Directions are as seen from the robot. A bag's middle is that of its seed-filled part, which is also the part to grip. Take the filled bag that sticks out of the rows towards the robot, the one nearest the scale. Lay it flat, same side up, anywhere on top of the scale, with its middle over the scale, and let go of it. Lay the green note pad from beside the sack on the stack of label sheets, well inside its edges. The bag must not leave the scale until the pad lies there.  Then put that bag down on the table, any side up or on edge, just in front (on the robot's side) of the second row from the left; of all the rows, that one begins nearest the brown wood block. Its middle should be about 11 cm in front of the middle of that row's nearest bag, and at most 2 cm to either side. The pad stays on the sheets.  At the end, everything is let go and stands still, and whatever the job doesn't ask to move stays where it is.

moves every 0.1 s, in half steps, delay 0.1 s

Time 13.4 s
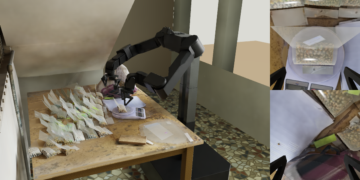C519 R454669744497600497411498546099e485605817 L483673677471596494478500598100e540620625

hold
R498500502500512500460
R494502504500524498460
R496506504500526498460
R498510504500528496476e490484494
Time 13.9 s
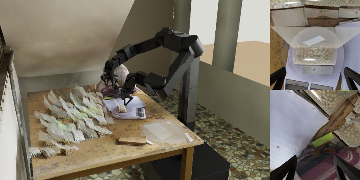C519 R452669745496600498418497557056e485605816 L483673677471595494478500598100e540620625

R496512508500530496492e488476492
R481502515504530502500
R478498513500534500500
R477504515500534498500
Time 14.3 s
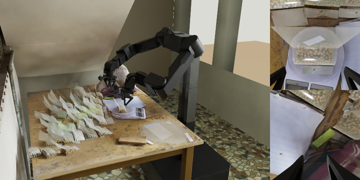C519 R451671746497600499433499574040e484603815 L483673677471595494478500598100e540620625

R475510515500536500500e492488492
R479516515500536498500e490486490
R471514521504534500500
R467512515500536500500
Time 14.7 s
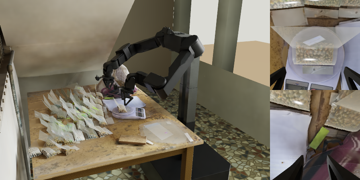C519 R448674750498600500455499589040e483603814 L483673677471595494478500598100e540620625

R476518511498536498500
R484526509500534498500
R498524508500520496500e496502488
R502522502500518496500e494500488
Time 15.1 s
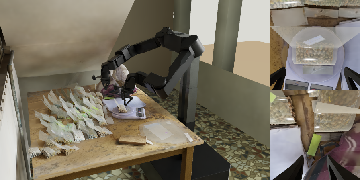C519 R443676752498600499477500597040e483605812 L483673677471596494478500598100e540620625

R492516512504524500500
R490510500500520500500
R496512496498520498500
R504520500500524496500
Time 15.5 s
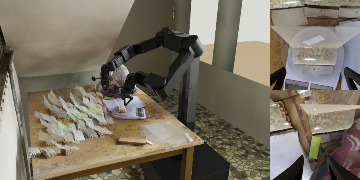C519 R442679753498600501492499600040e482606810 L483673677471596494478500598100e540620625

R506520502500518496500
R504520500500514498500
R502518502500514498500
R506516500500508496500
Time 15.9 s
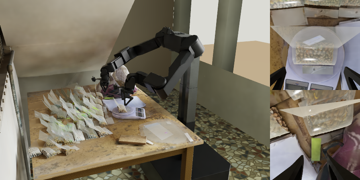C519 R442681753499600501504499600040e483608808 L483673677471596494478500598100e540620625

R504510500
R504506502
R504506502
R504506502
R504506502
R504506502
R502504500
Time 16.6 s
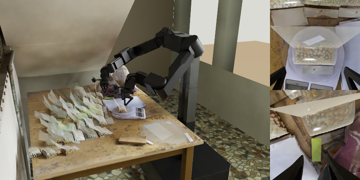C519 R442682753500600501506499600040e483609807 L483673677471596494478500598100e540620625

hold
hold
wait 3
R500514502498500492500
R500528504499500482500
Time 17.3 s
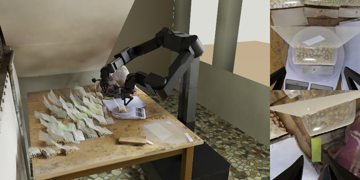C519 R443683753501600501506499600040e483610807 L483673677471596494478500598100e540620625

R498542508501502480500
R496542510501504484500
R502538512502504488500
R502530512502502490500
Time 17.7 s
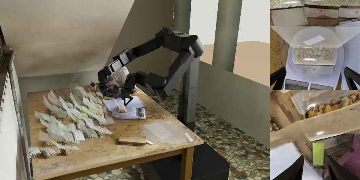C519 R442689752513599498507501600040e482612803 L483673677471596494478500598100e540620625

R504524506502500492500
R502522506
R506520504502500496500e494494490
R508520504e494494490
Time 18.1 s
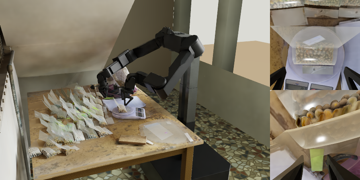C519 R444694753519598498508501600040e482613801 L483673677471596494478500598100e540620625

R494506508504498500500
R488498502
R490502502
R490504502
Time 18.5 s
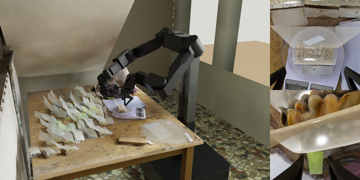C519 R445696753522598498508500600040e482613800 L483673677471596494478500598100e540620625

R490506502
R488504502
R490504502
R490504502
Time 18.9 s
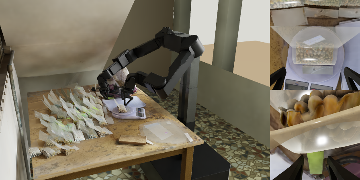C519 R445696753522597498508500600040e482613800 L483673677471596494478500598100e540620625

R490504502
R490506502
R490504500
R490504502
R490504502
R490504502
R490504502
R490504502
R490504502
R490504502
R490504500
R490504502
R490504500
R490504502
R492506500502498504492
R492508500502498504492
R494506500502498504485
R498504500502498504485
R502504500502498502485
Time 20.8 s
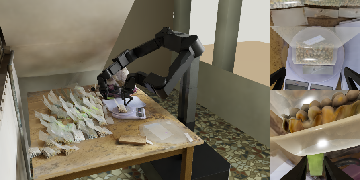C519 R444696754521598498509501600027e482613800 L483673677471596494478500598100e540620625

R504504500502498500485
R500488494502496500492
R498470488502496502492
R493446472502498502492
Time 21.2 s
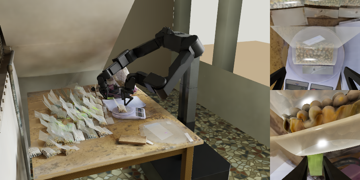C519 R445696754521598499509499600025e481612799 L483673677471596494478500598100e540620625

R484426453e475448479
R492428434496494506490e475452473
R513444428498490506490
R526470445498492502490
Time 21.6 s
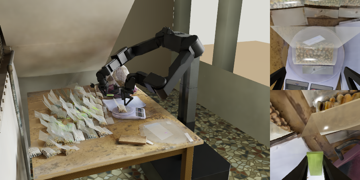C519 R445686745521598499510499600025e478607796 L483673677471596494478500598100e540620625

R536482449498488502490
R544484450500486502490
R544488454500484502490
R546488448498482502490
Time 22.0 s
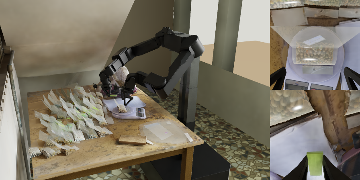C519 R453684736521598500504499600025e478607792 L483673677471596494478500598100e540620625

R548488452498482502490
R542490455498484502490
R533508463500484502490e495498472
R523524477500486502490e499504476
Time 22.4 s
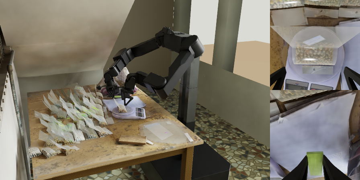C519 R461684727520598501494500600025e477608787 L483673677471596494478500598100e540620625

R516524487502488500490
R510520490500494500490
R506518498
R502518504502498500490
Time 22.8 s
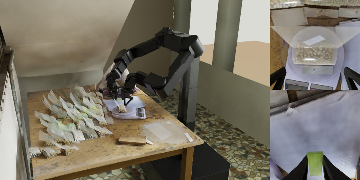C519 R465688723520598502487500599025e477610784 L483673677471596494478500598100e540620625

R494514504
R496516504
R498518504502498502490
R500518504
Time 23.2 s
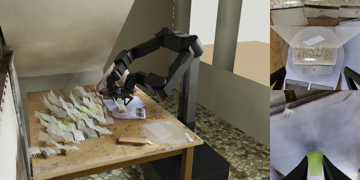C519 R465691723520598502486500599024e478611783 L483673677471596494478500598100e540620625

R498516504
R498512504
R498506506
R498502504
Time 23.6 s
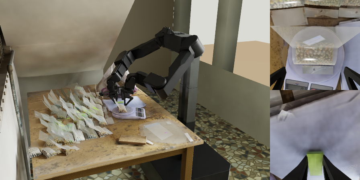C519 R465693723520598503486500599024e478613782 L483673677471596494478500598100e540620625

R496502504
R496502504
R496500504
hold
hold
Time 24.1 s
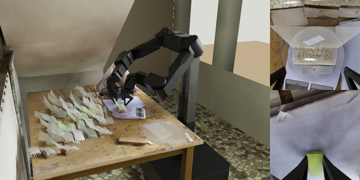C519 R465693723520598503486500599024e478613782 L483673677471596494478500598100e540620625

R498500502500498500526
R498500502500498500526
R498498502500500500518
R496498502
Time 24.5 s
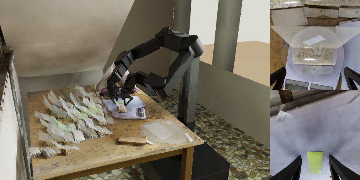C519 R465694723520598503485500599048e478613782 L483673677471596494478500598100e540620625

hold
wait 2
R500486500
R500474500
R498450498
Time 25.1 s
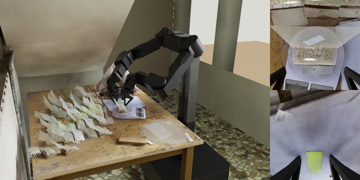C519 R465693723521598504485499599049e478612782 L483673677471596494478500598100e540620625

R494430498
R494428496
R498436496
R502462498
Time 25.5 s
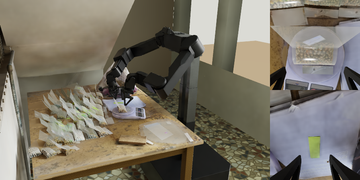C519 R464682723520598504486499599049e476607784 L483673677471596494478500598100e540620625

R500484500
R502496502
R504496502
R502496502
R502496502
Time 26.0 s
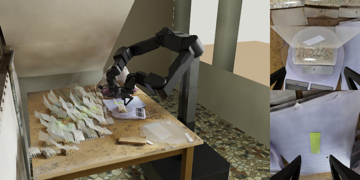C519 R464679723520598503485500599049e476604784 L483673677471596494478500598100e540620625

R500496502
hold
hold
hold
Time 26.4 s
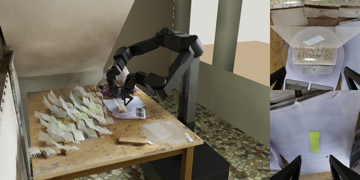C519 R465679723520598503485500599049e476604785 L483673677471596494478500598100e540620625

hold
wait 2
L498514500
L496528502
L494544500
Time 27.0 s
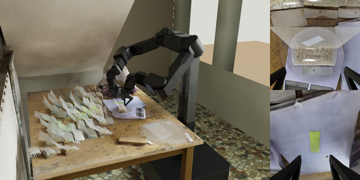C519 R465679723520598503485500599049e475604785 L483674678470595494480499598100e540621625

L488548492
L484538491
L486526498
L488520500
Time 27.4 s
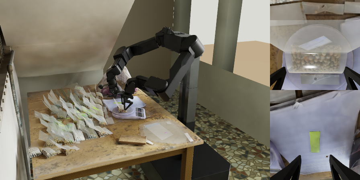C519 R465679723520598503485500599049e475604785 L482682677470595493480501598100e542626627

L488520498
L490520498
L490518498
L490514500
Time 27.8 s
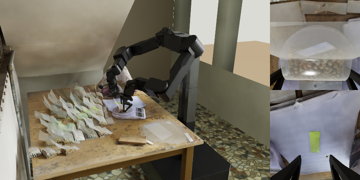C519 R465679723520598503485500599049e475604785 L481685676470595493480501598100e543627628

L490512500
L490510500
L492510500
L492508500
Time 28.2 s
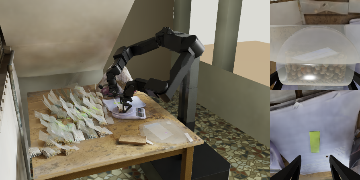C519 R465679723520598503485500599049e475604785 L481687676470595493480500598100e543628628

L494508500
L494508500
L494508500
L496508500502498498494
L496508500500498498494
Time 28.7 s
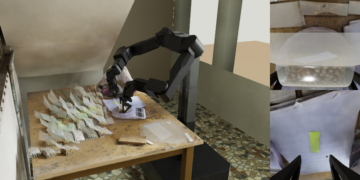C519 R465679723520598503485500599049e475604785 L480687676470595494479500598099e543628628

L500508500500498498489
L500504500500498498489
L502504500500500498489
L500502502500500498489
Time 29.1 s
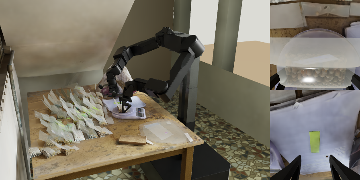C519 R465679723520598503485500599049e475604785 L480687676470595493479500598091e543628628

L500502502500500498494
L498502502502500498494
L500482500502500498494
L502464496500500498504
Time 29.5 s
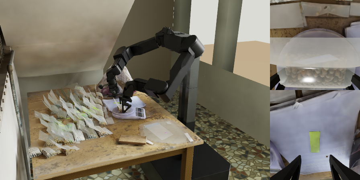C519 R465679723520598503485500599049e475604785 L480687676471595494479500598091e543628628

L495436484
L485412473500502506500
L480426443500498508500
L484456429500496506500
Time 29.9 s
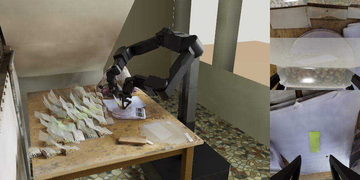C519 R465679723520598503485500599049e475604785 L480678672473596494478500598091e542623625

L492476436500494504500
L490482432500492504500
L487486427500492504500
L489490428498490504500
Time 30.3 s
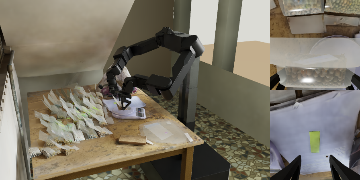C519 R465679723520598503485500599049e475604785 L479675662472596494477499597091e547619618

L489494418498488502500
L489494418500490500500
L489494418498488502500
L491496416498486502500
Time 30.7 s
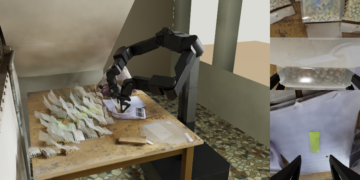C519 R465679723520598503485500599049e475604785 L478675649472596493473499596091e552617613

L491496420500488502500
L493496422498488502500
L495500416498488500500
L493502416498490500500
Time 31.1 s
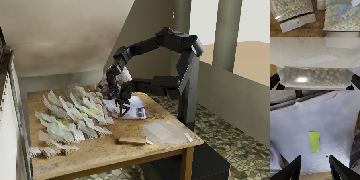C519 R465679723520598503485500599049e475604785 L477676636473596492468499595091e556615609

L493500418498488502500
L494520430498488502500
L492538446498488502500
L501550458500490498500e506528510
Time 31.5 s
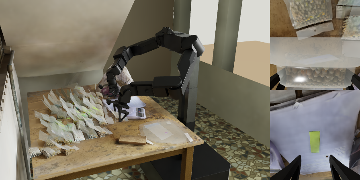C519 R465679723520598503485500599049e475604785 L475679624472595489464500593091e559614608

L503546476502494498500e506530512
L494534492
L492524498
L494518496
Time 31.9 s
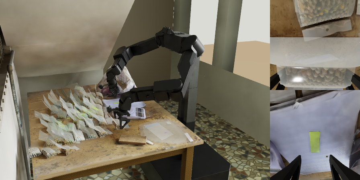C519 R465679723520598503485500599049e475604785 L476688620474596489461500592091e560619610

L496516494
L496510494
L494508496
L492508498
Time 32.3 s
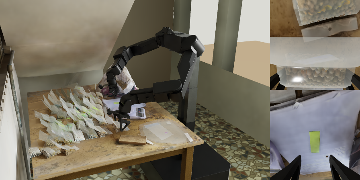C519 R465679723520598503485500599049e475604785 L477692619474596489461500592091e559620611

L494512498
L496512498
L496506496
L494498496
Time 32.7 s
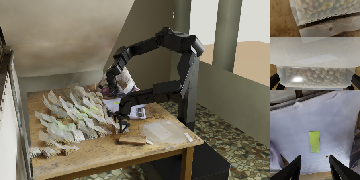C519 R465679723520598503485500599049e475604785 L477694620474596489461500592091e559621612

L492494498
L492494498
L492494498
L494496498
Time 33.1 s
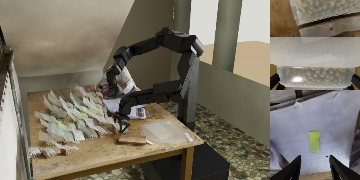C519 R465679723520598503485500599049e475604785 L476694620474596489461500592091e559622612

L496496498
L496496498
L496496500
L498498500
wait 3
L500500500500500500514
L500500500500500500511
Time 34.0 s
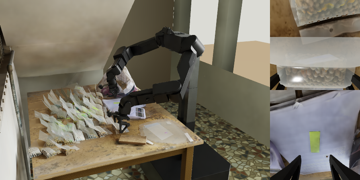C519 R465679723520598503485500599049e475604785 L476694619473596489461500592092e559622612

L500500500500500500508
hold
hold
hold
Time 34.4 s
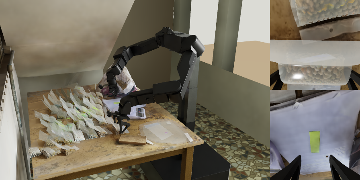C519 R465679723520598503485500599049e475604785 L476694619473596489461499592100e559622612

L506482502
L510466504
L514432512
L518404509
L514396506496504508500
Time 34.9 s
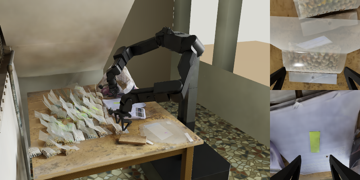C519 R465679723520598503485500599049e475604785 L480689621476597490459500591100e561620610

L510406512498506508500
L505446518500508504500
L500474508
L502490502
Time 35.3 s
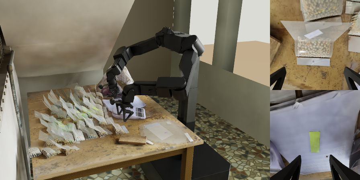C519 R465679723520598503485500599049e475604785 L481675622473596489460499592100e564614605

L502492500
L502492500
L502492498
L500494498
